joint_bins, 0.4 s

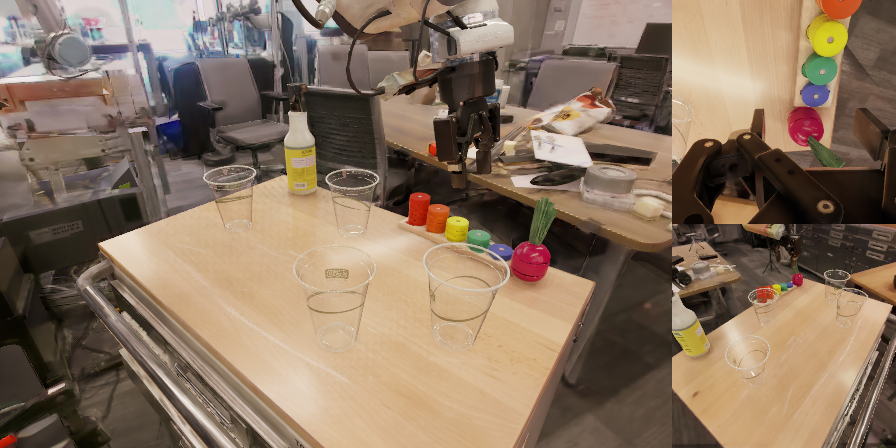R joints 1 44 -8 -68 -8 114 91, 748 -112 140, -2 -22 -98, 100 -5 -1, 70. Camera 216 -332 355, 64 61 -47, 68 -73 -2

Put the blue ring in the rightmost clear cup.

124 155 124 149 130 134 128 206
